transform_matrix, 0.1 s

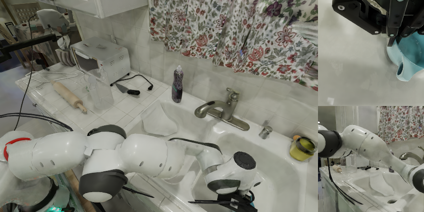R 580 -586 -146, 5 -19 -98, 28 -94 20, 4. Camera 187 -490 687, 51 50 -70, 70 -72 0
matrix: 0.959 0.279 0.055 0.580 0.284 -0.940 -0.188 -0.586 -0.001 0.196 -0.981 -0.146; gripper: 0.004

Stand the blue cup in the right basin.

matrix: 0.959 0.279 0.054 0.580 0.284 -0.940 -0.188 -0.586 -0.002 0.196 -0.981 -0.146; gripper: 0.003
